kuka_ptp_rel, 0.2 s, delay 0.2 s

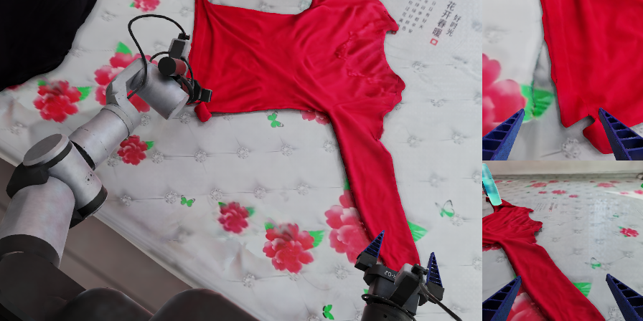R joints 10 -15 9 -108 -10 14 -87, 445 -217 167, 95 14 -27, 14 -99 -1, 103. L joints -43 37 -25 -45 36 48 63, 528 402 47, 46 16 -88, 32 -95 0, 93. Camera 143 -14 1185, 25 16 -95, 54 -84 0

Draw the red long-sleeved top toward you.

L: PTP_REL {A1 0.10, A2 -0.36, A3 -0.28, A4 1.06, A5 0.17, A6 -1.79, A7 1.34}
L: GRIP(92.9)
